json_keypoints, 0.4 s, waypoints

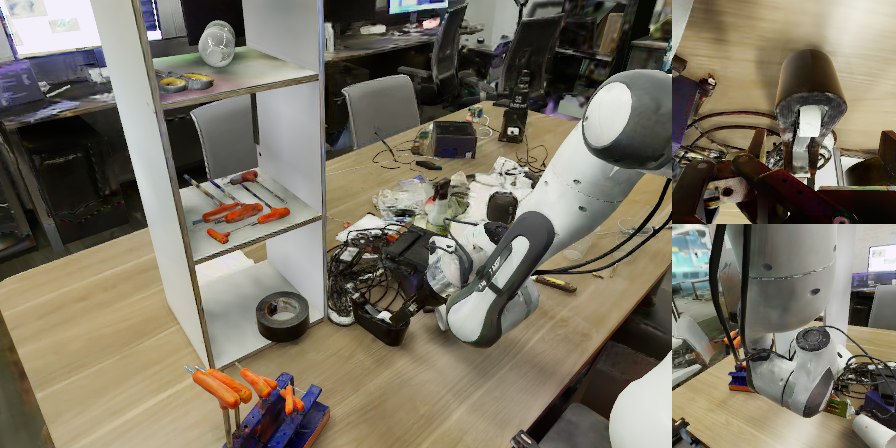R 571 -183 105, 52 5 -85, -14 99 -3, 78. Camera 61 432 836, 65 -54 -53, -63 -77 0
{"arm": {"points": [508.6, -189.1, 207.3, 577.9, -231.3, 106.1, 563.7, -133.9, 103.6]}}

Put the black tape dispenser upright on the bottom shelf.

{"arm": {"points": [548.5, -186.6, 142.4, 618.2, -229.2, 41.5, 604.0, -131.3, 38.9]}}
